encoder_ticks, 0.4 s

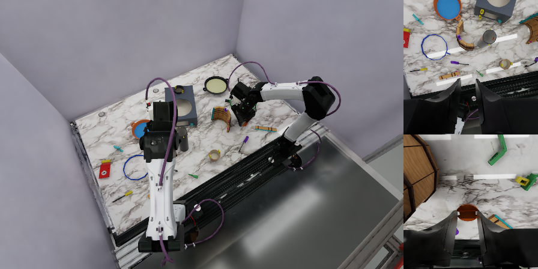R joints 18 83 49 -42 5 15, 244 -224 48, 26 1 -97, 5 -100 0, 37. L joints -31 62 89 -77 -11 -18, 201 216 310, 65 -16 -74, -18 -98 6, 28. Camera -183 311 940, 45 -29 -85, -54 -84 0
2254,2991,2611,1573,2100,2221,37,1691,2749,3064,1172,1921,1845,28

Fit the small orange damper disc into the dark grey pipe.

2263,2939,2773,1369,2090,2221,26,1673,2833,3123,1153,2044,1813,27
